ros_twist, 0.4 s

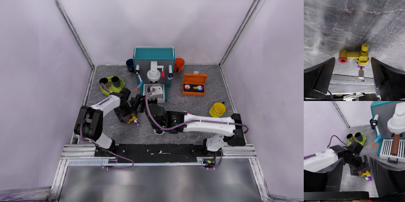R 192 100 353, 90 43 -10, 36 -85 -38, 63. L 218 194 35, 4 -8 -100, 49 -87 9, 83. Camera -171 29 951, 50 1 -87, 0 -100 -1

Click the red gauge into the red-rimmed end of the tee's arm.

right_twist: {linear: {x: 0.063, y: -0.070, z: -0.061}, angular: {x: -0.34, y: 0.04, z: 0.03}}
right_gripper: {position: 0.062}
left_twist: {linear: {x: -0.003, y: 0.004, z: 0.056}, angular: {x: 0.00, y: -0.01, z: -0.01}}
left_gripper: {position: 0.084}
